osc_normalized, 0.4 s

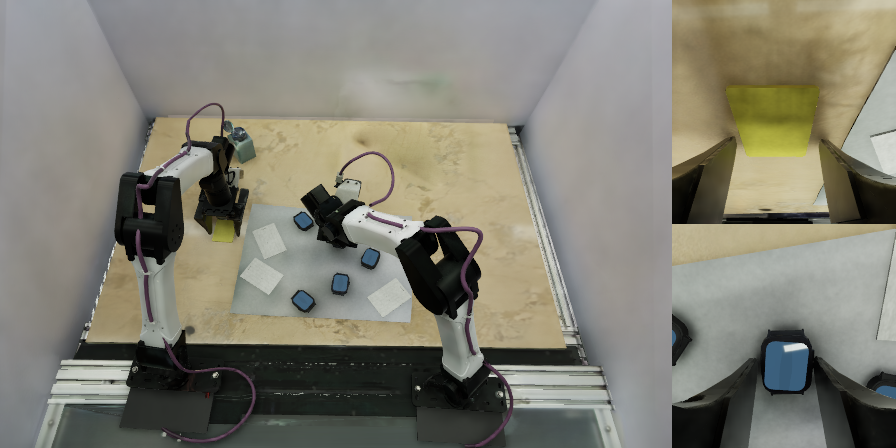R 361 -30 25, 57 -8 -82, -15 -99 -1, 49. L 364 274 13, -5 0 -100, -2 -100 0, 67. Camera -156 -34 966, 50 1 -86, 6 -100 2

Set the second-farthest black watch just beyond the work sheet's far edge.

[-0.008, -0.006, -0.003, -0.014, 0.013, 0.014, 0.03, -0.044, 0.039, 0.185, -0.002, 0.039, -0.017, -0.60]
